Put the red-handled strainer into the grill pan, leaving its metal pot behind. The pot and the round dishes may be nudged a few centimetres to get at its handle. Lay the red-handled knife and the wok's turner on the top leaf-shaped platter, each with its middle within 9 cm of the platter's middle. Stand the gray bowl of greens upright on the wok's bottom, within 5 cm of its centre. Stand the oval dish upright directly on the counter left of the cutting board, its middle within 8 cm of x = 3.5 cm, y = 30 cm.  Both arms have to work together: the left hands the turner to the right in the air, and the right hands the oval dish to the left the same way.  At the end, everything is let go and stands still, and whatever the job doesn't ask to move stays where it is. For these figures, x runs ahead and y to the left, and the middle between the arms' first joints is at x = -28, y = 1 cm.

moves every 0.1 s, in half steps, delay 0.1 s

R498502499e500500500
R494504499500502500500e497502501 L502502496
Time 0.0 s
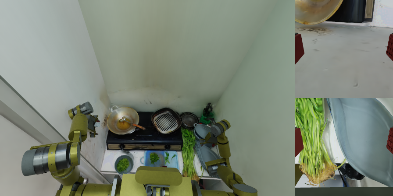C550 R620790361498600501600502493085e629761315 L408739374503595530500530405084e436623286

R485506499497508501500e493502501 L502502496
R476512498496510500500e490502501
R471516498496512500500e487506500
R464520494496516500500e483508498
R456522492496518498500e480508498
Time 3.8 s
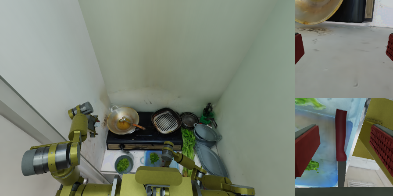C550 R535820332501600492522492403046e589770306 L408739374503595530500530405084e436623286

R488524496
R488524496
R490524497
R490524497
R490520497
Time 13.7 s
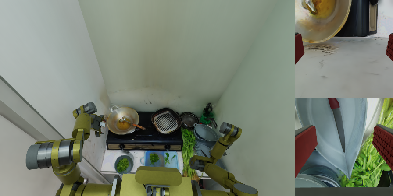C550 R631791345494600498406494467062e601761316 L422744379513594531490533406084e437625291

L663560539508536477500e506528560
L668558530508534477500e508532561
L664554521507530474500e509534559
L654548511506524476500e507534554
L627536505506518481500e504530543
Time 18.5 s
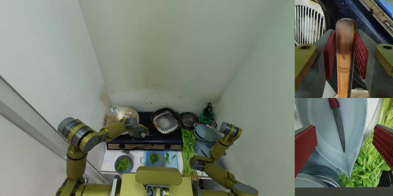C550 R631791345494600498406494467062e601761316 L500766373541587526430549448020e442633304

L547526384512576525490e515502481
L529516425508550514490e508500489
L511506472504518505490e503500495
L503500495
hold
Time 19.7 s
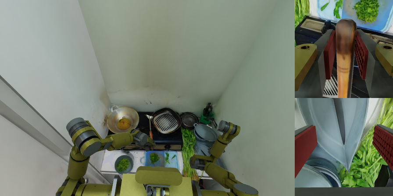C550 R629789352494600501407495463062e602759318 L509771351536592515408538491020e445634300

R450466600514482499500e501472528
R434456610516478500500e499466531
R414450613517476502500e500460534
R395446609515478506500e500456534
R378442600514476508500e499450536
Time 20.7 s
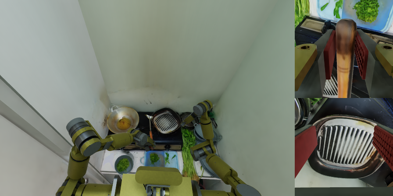C550 R570764400478596518428496431062e601735336 L509771351536592515408538491020e445634300

R359472478486494508500e491432525
R370480463481498506500e490426522
R384488453477504505500e491428520
R405494448475510505500e491432516
R421496448474516502500e490434510
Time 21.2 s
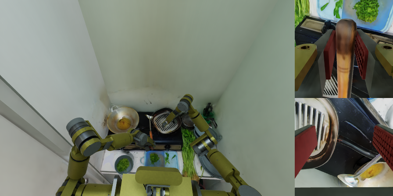C550 R533758391469595501429477433062e599717342 L509771351536592515408538491020e445634300

R433498452473520499500e489434508
R442498455473522499500e488438505
R453496461476526498500e490444501
R462494473479528497500e491450500
R469494481480528498500e492454498
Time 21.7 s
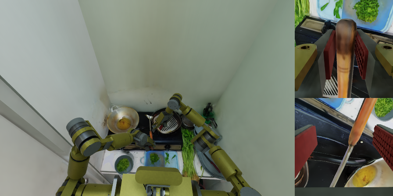C550 R516757379467593484417463458062e596701343 L509771351536592515408538491020e445634300

R474494488483526498500e495462497
R481494494487524500500e493468496
R482492495488520501500e499476497
R490496501494514499500e495480497
R495498502496508498500e498490499
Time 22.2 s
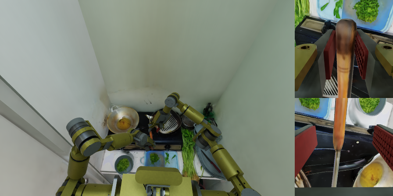C550 R510756376463590479410459483062e594692343 L509771351536592515408538491020e445634300

Re498496499
hold
hold
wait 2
L504484502
L507468504
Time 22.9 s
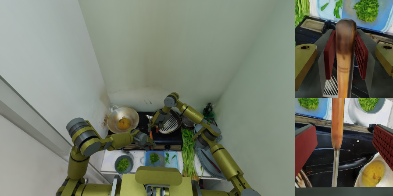C550 R509756376463591479410460486062e593691342 L509771351536592515408538491020e445633299

L511452506
L513442505e511486454
L512448507e515490456
L508462511
L504482505
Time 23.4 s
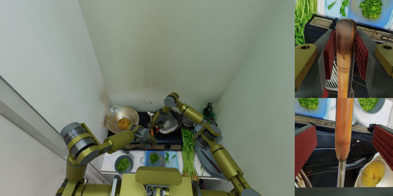C550 R509756376463591479410460486062e593691342 L511759352536592514408538491020e446630292

L502496501
hold
hold
R501500498500500500460
R501500498500500500460
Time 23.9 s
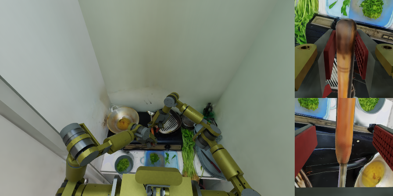C550 R509756376463591479410460486056e593691342 L512758352536592515408538491020e446630291

R500500500500500500460
R500500500500500500470
R500500500502498501483
R500500500502498501483
R500500500500500500483
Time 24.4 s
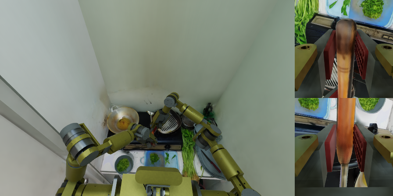C550 R509756376463591479409460486018e594691343 L512758353536592515408538491020e446630291

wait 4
L500500500500500500520
L500500500500500500520
L500500500500500500519
L500498500500498500507
hold
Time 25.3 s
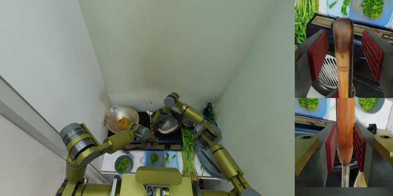C550 R509755376463591479410460485018e594691343 L512758353536592515408538492038e446630291

hold
hold
L488476496500500500516
L479454493500500500516
L459436496500500500519
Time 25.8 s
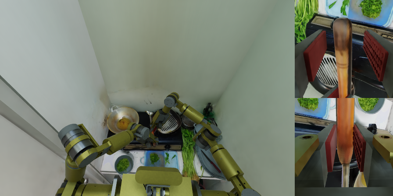C550 R509755376463591479410460485018e594691343 L510755352536592515408537492046e444629289

L437428498500500500511
L444444502501498498507
L455462503e477486471
L477482501e496494482
L495494504
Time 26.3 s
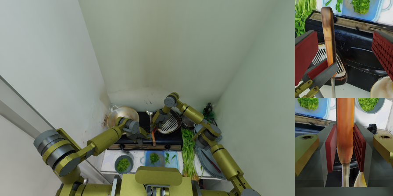C550 R509755376463591479410460485018e594691343 L497741352535592515408537491060e434623282

hold
hold
R503500499500498500490e502504501
R504504500502494501490e504510502
R509506500506488501490e505518503
R515508501509480500490e507528504
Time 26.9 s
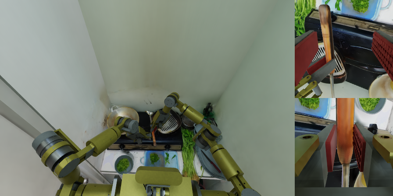C550 R510756376463591480410460482018e594693343 L497741352535592516408537491060e434623281

R519510503512476502490e505536503
R523512508514474503490e512546504
R529514514516472504490e509550500
R536514522518472505490e510558499
R545516531521474503490e509564496
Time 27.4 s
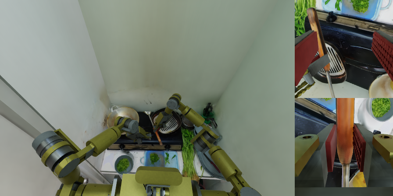C550 R516759379466593484419463455018e596703343 L497741352535592516408537491060e434623281

R553518536521476503490e508568493
R567518541521478503490e510572490
R582522547522484501490e510576485
R597528544522490498490e509582480
R611536538518496496490e507580474
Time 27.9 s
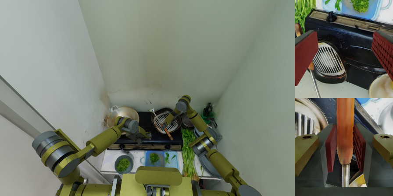C550 R535764390468595498431475432017e598722340 L497741352535592516408537491060e434623281

R628546528515500494490e507578470
R645554510508504493490e506580464
R653562490503510490490e503576461
R660570464499516490490e503574456
R656574439492516489490e502570454
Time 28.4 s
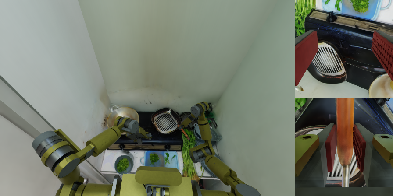C550 R574777394476597508428488432017e600742332 L497741352535592516408537491060e434623281

R654576413486520488490e501564453
R642574393483522489490e502560451
R625570374480522491490e500556450
R606560364478522495490e498548453
R584552357477522497490e498544453
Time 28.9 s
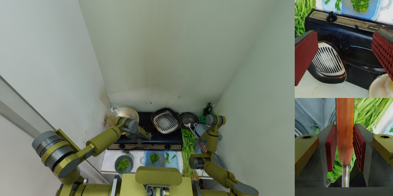C550 R612796367487599498416488447017e600759319 L497741352535592516408537491060e434623281

R565542364477520497490e498536458
R549532372478518499490e498530462
R532524387481518501490e498526467
R520516408484514500490e499520472
R513510434488510501490e499514481
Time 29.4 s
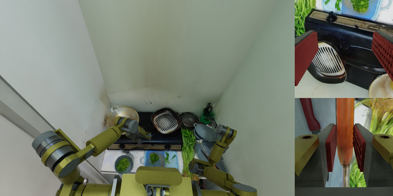C550 R627805334487597481408481465017e600767309 L497741352535592516408537491060e434623281

R505506462493506501490e498508487
R501502485e498504495
R500500496
hold
R497500496
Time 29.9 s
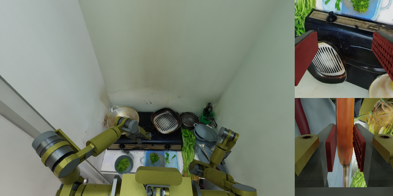C550 R628806327486596477407479469017e599769307 L497741352535592516408537491060e434623281

R497500496
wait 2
R501512494500506500490
R503522490500512500490
R502524488500512500490
R501520489500510500490
R504522488500510500490
R504524488500512500490
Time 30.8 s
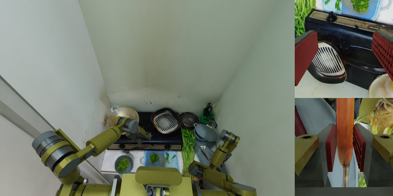C550 R629811325484596479405480478017e598770304 L497741352535592516408537491060e434623281

R502524488500514500490e479500493
R502524488500514500490e479500493
R499524488500512500490
R501514494
R501508494
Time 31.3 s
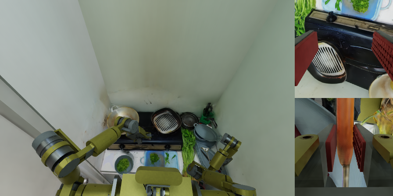C550 R630817322483597481403480489017e595771301 L497741352535592516408537491060e434623281

R499504497500500500516
R498502499500500500516
R500500500499500502514
R500500500499500502505
hold
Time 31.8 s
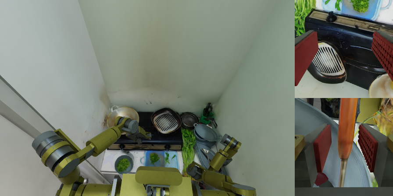C550 R630818321482596481403480489031e595772301 L497741352535592516408537491060e434623281

hold
hold
R496476507500502500505
R494454515500502500505
R491440541501512498530
R489432562501524498528
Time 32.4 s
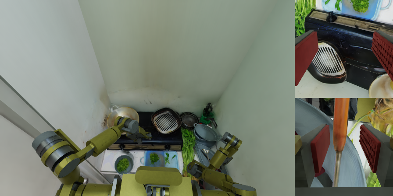C550 R629812324481596481402479492038e595768305 L497741352535592516408537491060e434623281

R487434575502528501519
R489438578502530501500e489428571
R489438578502530501500e485424565
R485438578502532501500
R490452561500524500500
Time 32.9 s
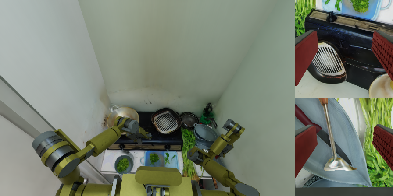C550 R626794343477597488404480520062e594753322 L497741352535592516408537491060e434623281

R494464545500516500500
R497482523502508501500
R499496506
hold
hold
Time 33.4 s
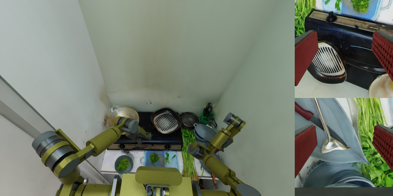C550 R625788351476597491407480530062e593744328 L497741352535592516408537491060e434623281

hold
L497504501497498501500e500500504
L490514506492488498500e501502514
L481528510486474497500e505506525
L470542513479462497500e508510536
L462554516473452495500e509514546
L453566515469442494500e510518553
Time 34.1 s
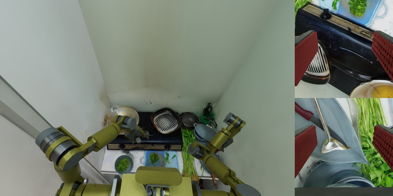C550 R625788351476597491407480530062e593744328 L492747355535593512414537465060e435624287

L443576512465434497500e512524561
L438582510462428500500e512528566
L431588506461424501500e512534570
L427594501461420501500e512540570
L422596492461418504500e512544570
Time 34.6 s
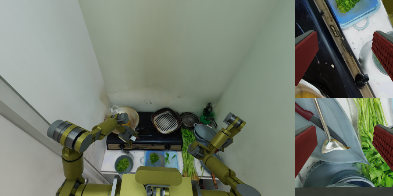C550 R625788351476597491407480530062e593744328 L476768358533594502461516409060e438631304

L417594485462418507500e511548567
L415594481463418509500e510552565
L418588476467422511500e509552559
L419580470470428513500e508552552
L421572469474434515500e506550547
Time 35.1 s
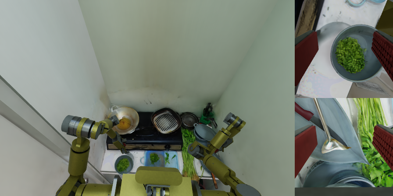C550 R625788351476597491407480530062e593744328 L454793354528596493538483409060e440644321

L428564470479440514500e505546541
L439552469482448513500e504542534
L449540472485458510500e505536525
L463528480489472508500e503526520
L477518488493482505500e501516512
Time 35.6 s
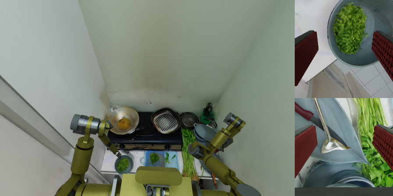C550 R625788351476597491407480530062e593744328 L438807347522597489577476440060e442655330

L493506496e501506503
hold
hold
hold
hold
L497512501500502500476
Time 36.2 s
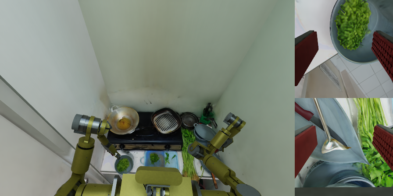C550 R625788351476597491407480530062e593744328 L435809345521597487582476447060e441657332

L496524503500502500476
L495528502500500500482e468510521
L496516500e465500515
L500516500
L499524502
